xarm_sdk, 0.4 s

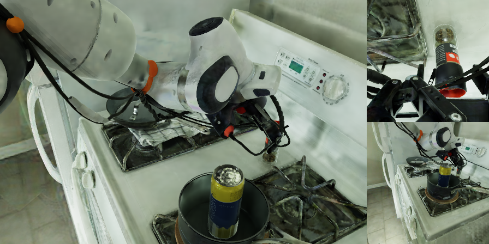R 790 4 98, 49 -21 -85, 38 92 -1, 66. Camera 216 -362 594, 51 63 -58, 78 -63 0
arm.set_servo_cartesian([790.0, 4.4, 98.0, -179.6, 32.0, 157.8])
arm.set_gripper_position(637)

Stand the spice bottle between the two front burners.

arm.set_servo_cartesian([804.3, 1.5, 86.3, -180.3, 33.3, 157.8])
arm.set_gripper_position(639)
